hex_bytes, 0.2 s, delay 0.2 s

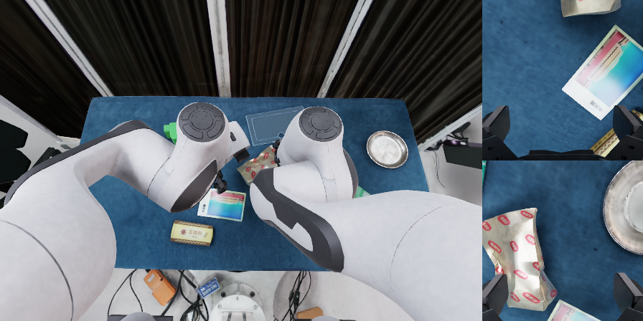R 119 712 245, -3 100 8, 33 9 -94, 85. L -82 680 241, -8 99 12, 49 14 -86, 85. Camera 861, 0 93 37, 100 0 0

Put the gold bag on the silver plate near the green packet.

7D978681E80F7F07B30167187C7806800800800000
